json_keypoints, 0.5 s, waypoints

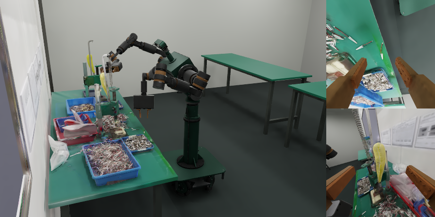R 701 117 401, 38 92 -7, 91 -39 -15, 72. L 489 260 103, 7 16 -99, -95 32 -1, 43. Base. Camera 955 2085 845, -30 -89 -34, -95 32 0
{"right": {"points": [655.1, 6.5, 410.0, 658.9, 134.9, 408.1, 742.6, 99.3, 394.5]}, "left": {"points": [481.2, 241.2, 220.8, 459.7, 270.1, 102.1, 519.0, 249.8, 103.0]}, "base": [0.0, 0.0, 0.000]}

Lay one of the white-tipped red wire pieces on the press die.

{"right": {"points": [655.1, 6.5, 410.0, 658.9, 134.9, 407.9, 742.6, 99.3, 394.4]}, "left": {"points": [481.8, 255.4, 140.1, 472.5, 283.1, 21.9, 510.1, 265.0, 22.0]}, "base": [0.0, 0.1, 0.000]}
